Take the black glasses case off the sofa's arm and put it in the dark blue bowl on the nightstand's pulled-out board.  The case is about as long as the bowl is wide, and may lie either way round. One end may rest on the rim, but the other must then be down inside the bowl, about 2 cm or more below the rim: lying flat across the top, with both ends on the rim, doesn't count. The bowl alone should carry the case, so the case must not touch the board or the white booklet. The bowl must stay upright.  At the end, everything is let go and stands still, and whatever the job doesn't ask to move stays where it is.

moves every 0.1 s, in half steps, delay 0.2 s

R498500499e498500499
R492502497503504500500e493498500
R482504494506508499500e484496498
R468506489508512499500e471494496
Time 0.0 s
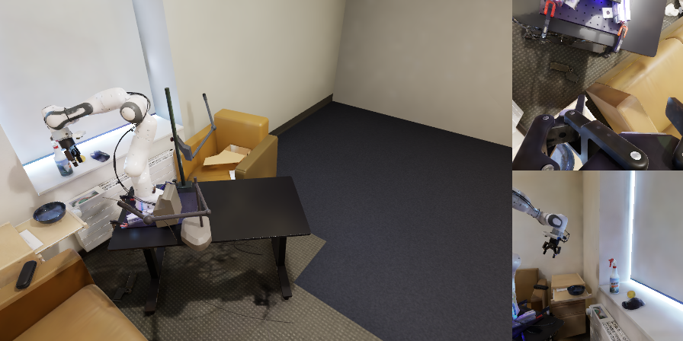C534 R242748621531592477525469408090e338662634

R453510483514518498500e458492493
R436512475518522499500e444492491
R425516467521526498500e431492489
R414520461524530498500e420492483
R408524456526532499500e411494479
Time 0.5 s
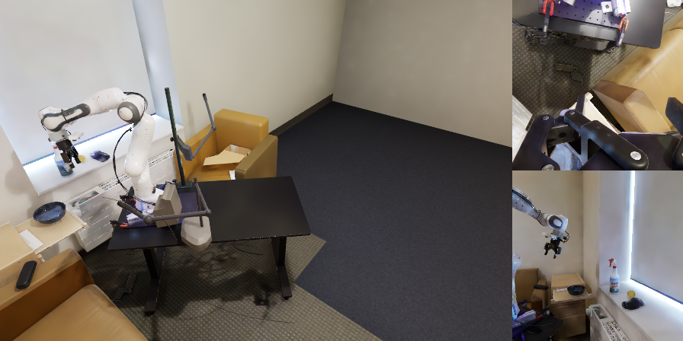C534 R238749620530593479518473406090e335661633

R400528450528536499500e405496474
R395534444530538500500e398500469
R389540435530540503500e395506464
R388548426532542504500e391510459
R388554416531544506500e389516452
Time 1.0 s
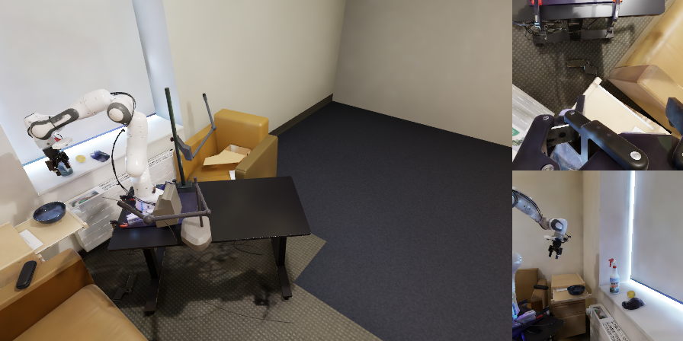C534 R222755610527595486496487401090e320660629

R389560408531546506500e387524448
R391566399528546509500e386530442
R394574391527548510500e388538436
R398580382524548511500e391544432
R406586375523548512500e396552425
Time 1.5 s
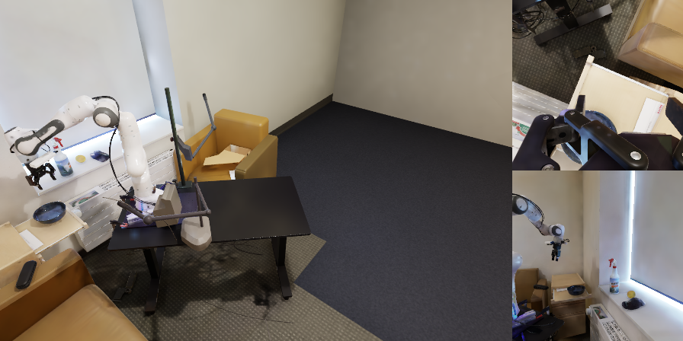C534 R204766592521598495468502405090e302663621

R412590370520548513500e401558422
R422596367518548513500e407564421
R431598361515548514500e415570419
R442602360515548514500e423574420
R454604358512546514500e430578420
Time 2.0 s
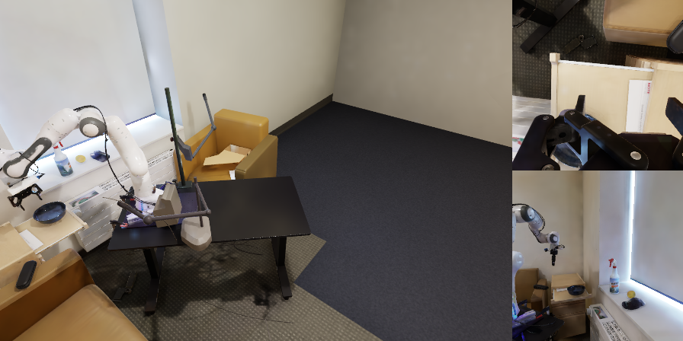C534 R192780569514599501443508418090e287670610

R462604360509544514500e439580422
R472602364506544512500e446580425
R480600370504542511500e454580428
R486596378502540511500e460580433
R490592386502538511500e467578438
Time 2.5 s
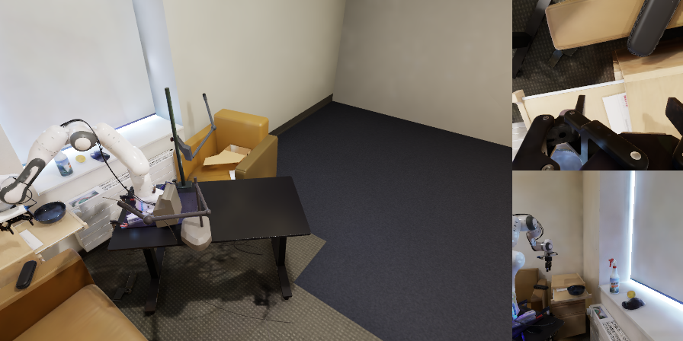C534 R187802540507600503420507440090e275684595

R496586395500534510500e473574442
R501578406501532508500e478568449
R502568417500528507500e483562455
R502558427500524507500e486556462
R500548440500520507500e490546470
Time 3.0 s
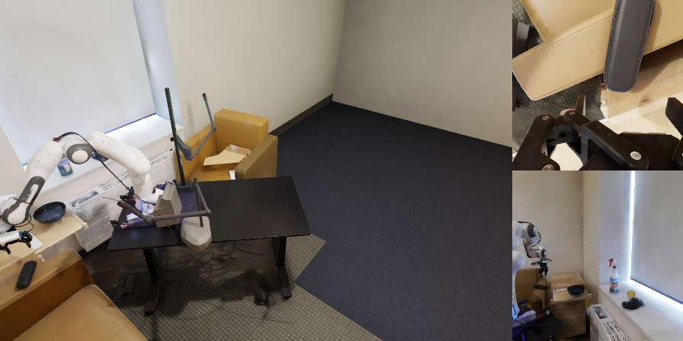C534 R189818520504600501409504459090e270696584

R499536454501516506500e492538477
R496524469499512504500e495528484
R492512481500508503500e496518489
R491504488
R492502491
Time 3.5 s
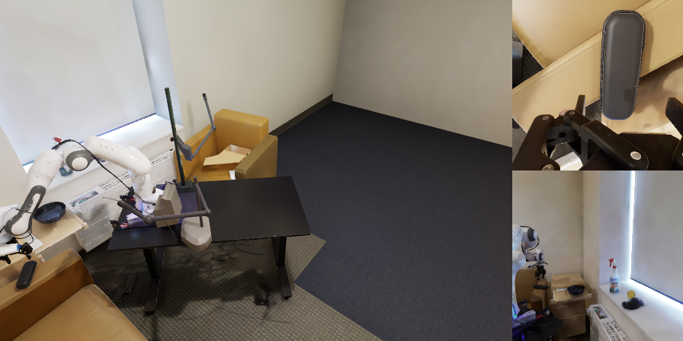C534 R191826511502600500405502468090e269703580

R494500495
R495502496
R497502498
hold
hold
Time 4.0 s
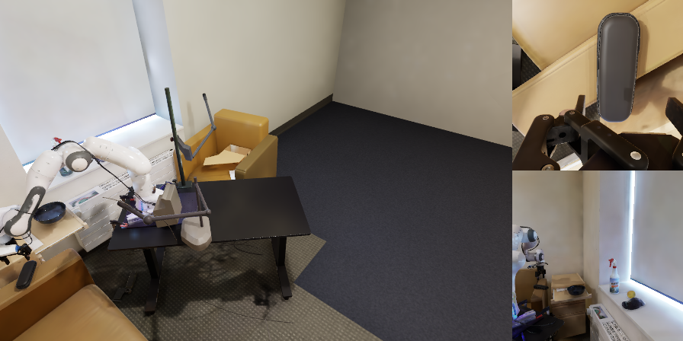C534 R190827510501600500405501470090e268704579

hold
hold
hold
hold
hold
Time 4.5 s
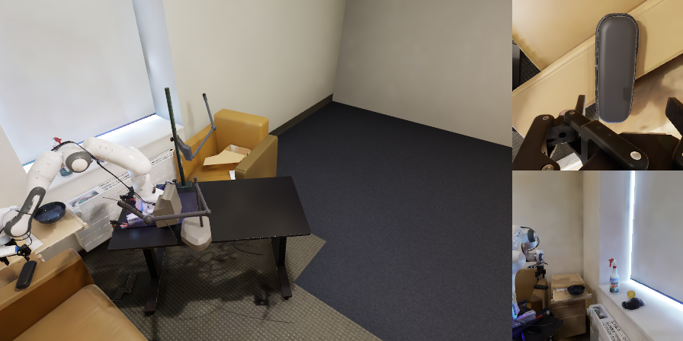C534 R190827509501600500404501470090e268704579

R503528500500498500500
R504558498500496500500
R504562498
R500578493499494502500
R496586489498494503500
R492576487498494503500
R492578487495494504500
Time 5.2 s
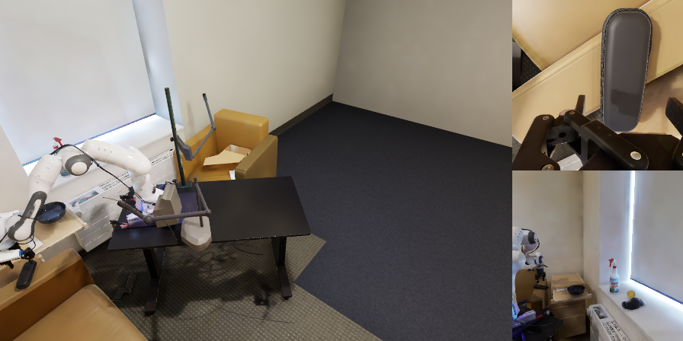C534 R192836510502600502405502470090e267709577

R490576487495496504500
R488564489495496504500
R490552490496496502500
R488534489496496502500
R488520489495496504500
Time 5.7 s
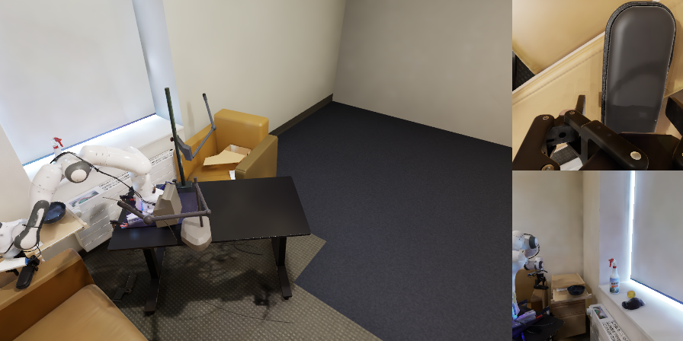C534 R192850510502600502405502469090e265718575

R490510490495496504500
R492506491495496504500
R493504492496496502460
R493504492496496502460
R495504494496496502460
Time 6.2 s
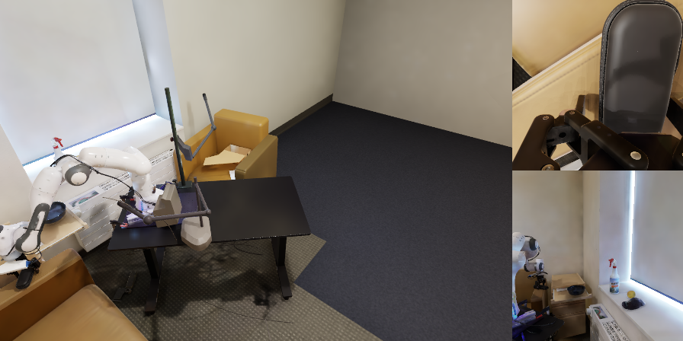C534 R192853510502600502405502469088e264721574

R495504494496496502460
R501508498497496500460
R504510501497496500460
R504510501498498499460
R506510502498500499460
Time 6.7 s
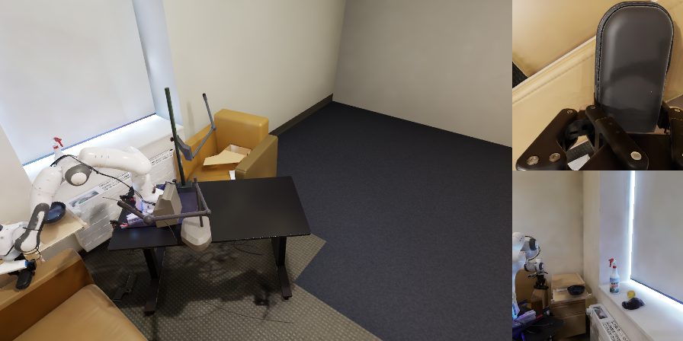C534 R190853509500600501405501468058e264721574

R506510502498500499460
R506510502
R506510502
R506510502
R506510502
R506486502
R506462502
R506416502
R506370502
R505332516
R512354521
